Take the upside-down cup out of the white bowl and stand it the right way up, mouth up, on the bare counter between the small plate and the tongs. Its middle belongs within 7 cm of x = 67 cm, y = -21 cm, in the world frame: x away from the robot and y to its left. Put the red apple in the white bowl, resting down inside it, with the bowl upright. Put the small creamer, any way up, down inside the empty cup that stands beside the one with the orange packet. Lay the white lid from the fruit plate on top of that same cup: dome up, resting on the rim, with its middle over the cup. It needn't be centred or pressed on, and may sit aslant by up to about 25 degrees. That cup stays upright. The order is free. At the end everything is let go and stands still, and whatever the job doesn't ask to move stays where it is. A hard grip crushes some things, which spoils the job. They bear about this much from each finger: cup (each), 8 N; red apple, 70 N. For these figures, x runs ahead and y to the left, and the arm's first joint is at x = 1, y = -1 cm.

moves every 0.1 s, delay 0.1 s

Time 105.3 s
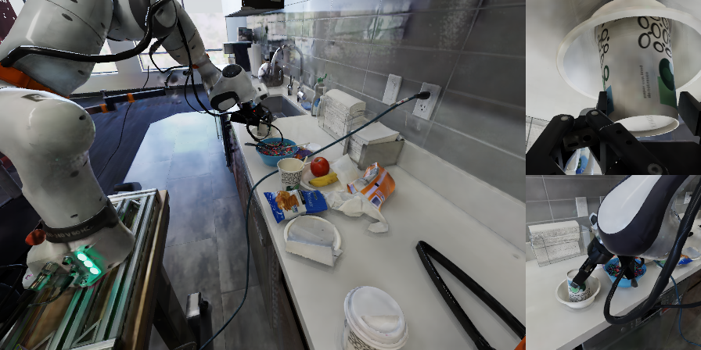C534 R499604515531579554414498551068e426493409

R506509504501500497500
R505509504501500496500
R506510503501500496500
R505510503502500497500
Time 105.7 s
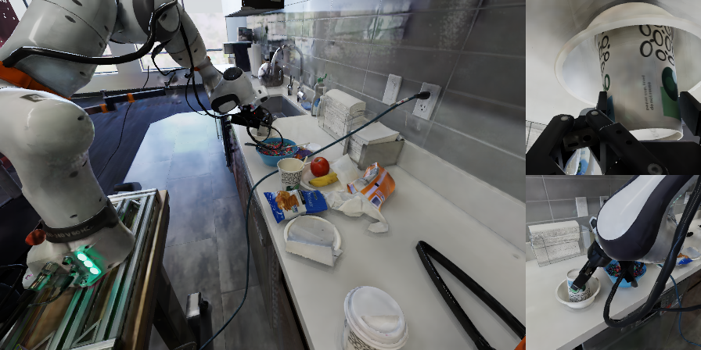C534 R499606516531579553414498552068e427495409

R505510503502500497500
R505508503501500497500
R505508502
R504507502
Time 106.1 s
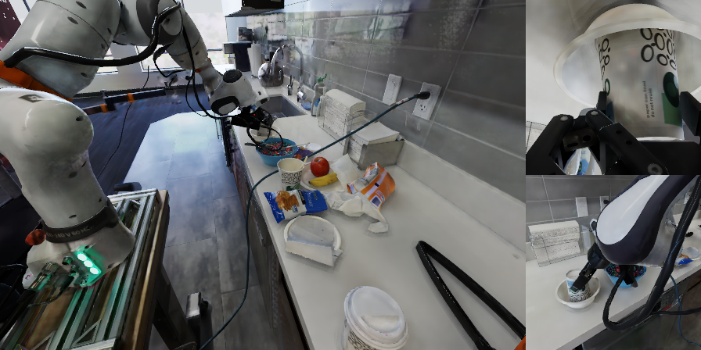C534 R500607516531578554415498552069e428496409

R504507501
R504507501
R504507501
R504507501
R503507501
R503506500
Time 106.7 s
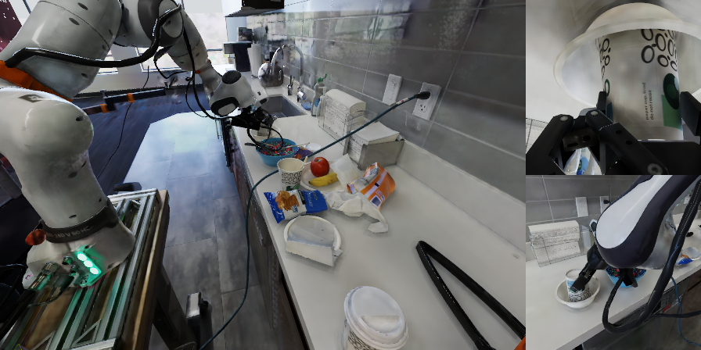C534 R500608516533577554414500552069e429497410

R502506500
R502506499
R502506499
R501505499
R501505499
R501505499
R501505499
R501505499
R501505498
R501505498
R501505498
R501491498
R501477498
R500461496
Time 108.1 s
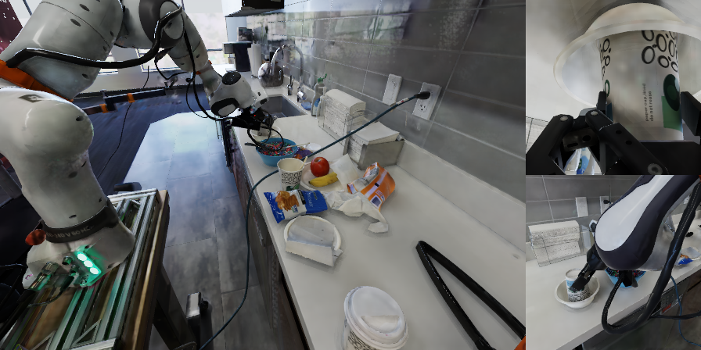C534 R501608517534577554414501552069e428497410

R496446494
R489432490500500503500
R484424483500500504500
R483441480500501505500
